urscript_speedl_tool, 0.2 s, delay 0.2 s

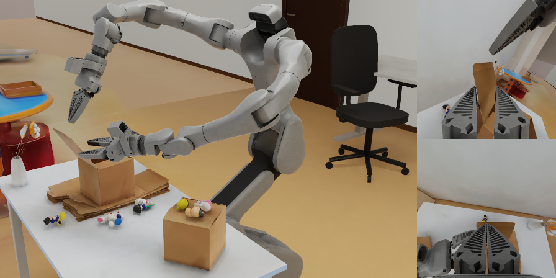R -475 523 1629, -37 87 -32, -70 -3 72, 0. L -434 633 1631, -89 22 40, 31 -35 89, 56. Base. Camera 897, 0 34 94, 100 0 0

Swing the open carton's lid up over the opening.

speedl(in_tool([0.000, 0.000, -0.002, 0.00, 0.00, 0.00]), a=5) # right
rq_move(255) # right
speedl(in_tool([0.008, 0.048, -0.026, -0.01, 0.00, 0.27]), a=5) # left
rq_move(135) # left
set_base([0.000, 0.000, 0.00])
